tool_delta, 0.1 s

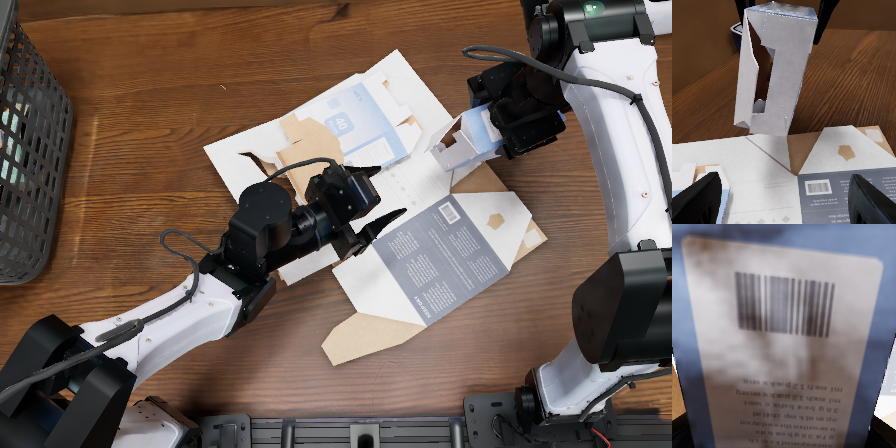R 154 667 362, -24 96 13, 39 22 -89, 61. L 14 692 285, 84 23 50, 48 13 -87, 60. Camera 870, -7 94 33, 100 7 0

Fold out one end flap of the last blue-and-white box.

R494495497502498499459 L505508518497503509501
